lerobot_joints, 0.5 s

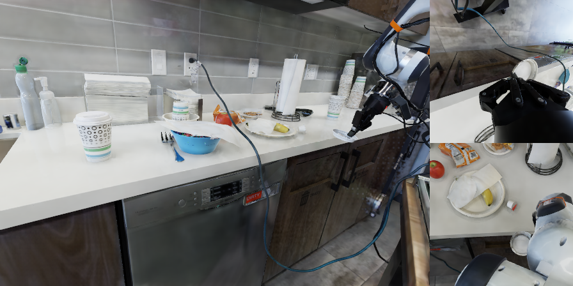R joints -22 4 -30 -148 46 136 -70, 311 -262 42, 31 36 -88, 28 85 45, 2. Camera 236 720 273, 58 -73 -36, -76 -64 7
{"j1.pos": -21.8, "j2.pos": 4.4, "j3.pos": -29.7, "j4.pos": -147.9, "j5.pos": 46.0, "j6.pos": 135.6, "j7.pos": -69.8, "grip.pos": 2}

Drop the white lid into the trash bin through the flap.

{"j1.pos": -23.8, "j2.pos": 25.6, "j3.pos": -20.7, "j4.pos": -150.4, "j5.pos": 99.5, "j6.pos": 134.1, "j7.pos": -115.2, "grip.pos": 0}
